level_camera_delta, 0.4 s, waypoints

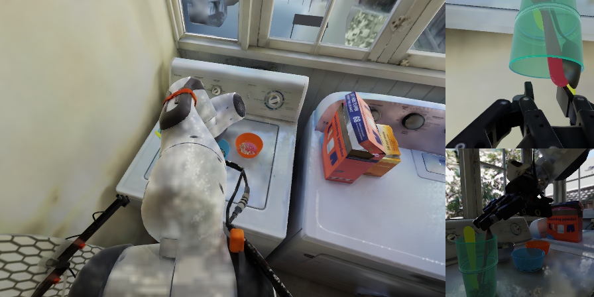R -220 590 526, -75 59 31, -31 11 -95, 33. Camera 769, -2 81 58, 100 3 0

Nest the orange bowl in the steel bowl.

R561466486496509487507
